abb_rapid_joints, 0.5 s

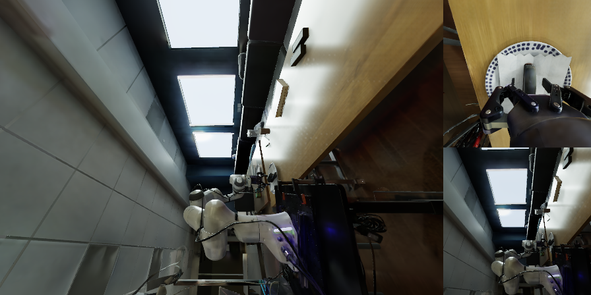R joints 82 52 -15 -101 26 149 120, 251 586 41, -2 1 -100, 95 32 -2, 75. Camera 184 -760 414, 27 96 3, 0 3 -100
MoveAbsJ [82.0,52.3,-15.2,-100.9,26.0,148.7,120.0], vmax, fine, tool0;
g_MoveTo 75.4;

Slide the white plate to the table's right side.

MoveAbsJ [85.7,60.6,-17.3,-82.4,22.8,138.3,130.2], vmax, fine, tool0;
g_MoveTo 73.2;
